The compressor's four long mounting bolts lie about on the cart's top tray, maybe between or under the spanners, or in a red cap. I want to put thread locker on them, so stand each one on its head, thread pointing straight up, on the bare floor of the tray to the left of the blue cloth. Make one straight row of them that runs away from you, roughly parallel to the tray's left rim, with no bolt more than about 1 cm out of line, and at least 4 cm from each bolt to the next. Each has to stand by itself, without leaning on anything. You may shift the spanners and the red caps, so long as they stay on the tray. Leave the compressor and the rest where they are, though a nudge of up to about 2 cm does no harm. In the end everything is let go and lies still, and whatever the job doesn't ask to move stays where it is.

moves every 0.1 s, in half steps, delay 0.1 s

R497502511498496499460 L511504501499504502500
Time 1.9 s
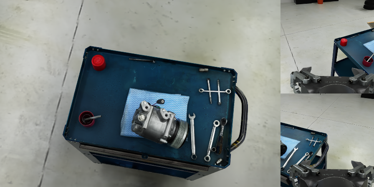C571 R619731273484560579598499520104e590700136 L369731318553558562577497436104e367703191

R493504520497490495460 L523510500497508505500
R492506525494488493460e540448512 L531512500497510505500e488460501
R491506523495490495460e542436512 L529514501495510505500e485450500
R495508520495490495460 L525516500493510506500
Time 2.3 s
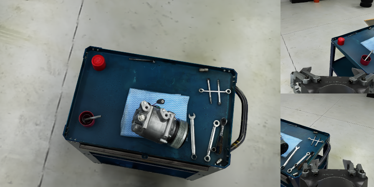C571 R617732278481562576596496528051e596695138 L374733319555561557573498432104e366700191

R495508520495490495471 L527510501497510505500
R495506522495490495486 L527512501497510505500
R494504524495490495500e537452524 L529514501495510505500e488464509
R494506524494490493500e537446525 L531512500495510503500e488458509
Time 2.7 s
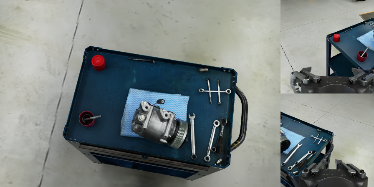C571 R615732283477565572594494535022e603689143 L379735319557564552568499427104e364695193

R495510520494490493500 L526512497495510505500
R495508520497490495500 L525512500497510505500
R495506522495490495500 L527510501497510505500
R494506524495490495500e531468533 L529514501495510505500e491474515
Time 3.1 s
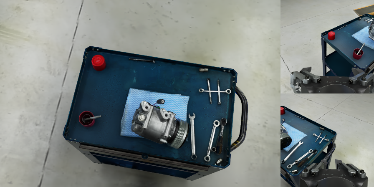C571 R614734287475569568590492542022e610682149 L384737319558567547563499423104e362690195

R494506526497490495500e531466533 L529514501495510505500e490472517
R495508520495490495500 L525512500497510505500
R495506522495490495500 L525510502497510505500
R496506524494490493500 L527510501497510505500
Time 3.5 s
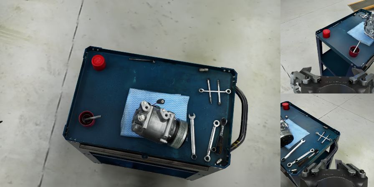C571 R612735292472572564586490549022e616678155 L390739320558570541558499418104e361687199

R494508524494490493500 L531512500495510503500
R494506524497490495500 L529514501495510503500e493478520
R495508522497492495500e521486534 L527512499497510505500e492478518
R495508522495490495500e522488536 L525510500497510505500
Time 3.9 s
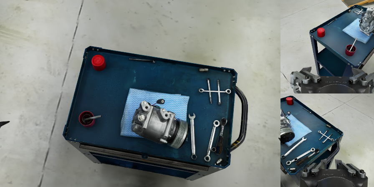C571 R610737297471575559582488556022e621677163 L396742320559573535552499415104e359684203

R494508524495490495500 L527510501495510505500
R496506526497490495500 L529512501495510505500
R494506524495490495500 L529512501497510505500
R494506524495490495500 L527510499497508505500
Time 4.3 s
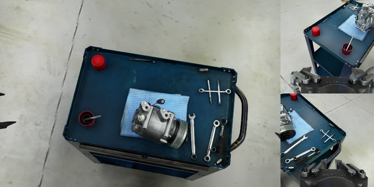C571 R608738302469578554577487563022e625676171 L401743321559576529546499411104e358682207

R494506524497490495500 L527512499495508505500
R496508524497490495500 L527512501495510505500e494484526
R494508524495490495500 L530510503497512505500e495482528
R494508524495490495500 L527512501497510503500
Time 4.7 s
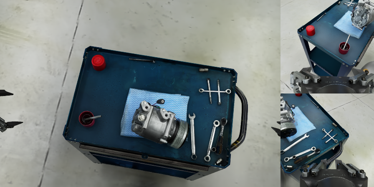C571 R606740306468581549571487569022e629676179 L406746321557578523540498408104e357681212

R495508522497492495500 L525510500497508503500
R495508522497492495500 L525510500497510505500
R496508524495490495500 L527512501495510505500
R494508526495490495500 L529512501495510505500
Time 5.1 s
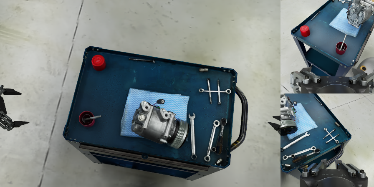C571 R605741311467584544565487575022e631677187 L412748322557581518534496406104e356680218

R496508526497490495500 L527510501497510505500
R495506522497490495500 L527510499497510505500
R496506524497490495500 L527510499497510505460
R494506526497490495500 L527510499495510503460
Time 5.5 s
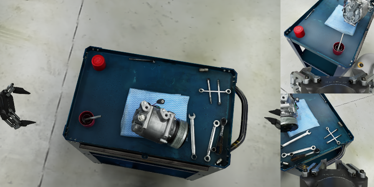C571 R603743315468587538559487580022e633677197 L417750322555583512528496404094e356679224

R492506527495490495500 L527510501495510503460
R494506526495490495500 L525510502497508505460
R494506526497490495500 L523510500497508505469
R496508524497490495500 L527510501497510505482
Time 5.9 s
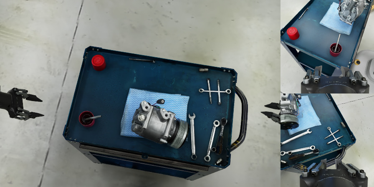C571 R602745320468589533552487585022e633678206 L422752322553585506522494403038e356679231

R494508524497490495500 L527510501495510505494
R494508526497490495500 L527510501495510505500
R494510524495490495500 L527512501497510505500
R495510522495492495500e496484542 L523510500497508503500
